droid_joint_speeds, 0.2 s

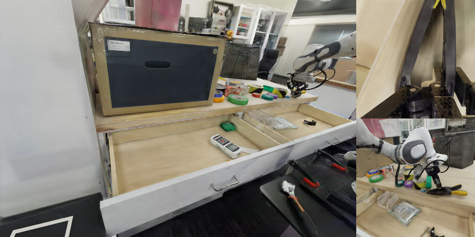R joints -48 57 12 -63 -24 134 34, 621 -569 22, 12 -28 -95, 90 43 -1, 13. Camera 32 710 309, 77 -42 -47, -43 -90 9

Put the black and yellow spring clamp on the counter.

[0.00, -0.01, 0.00, -0.03, 0.00, 0.01, 0.01, 1.00]
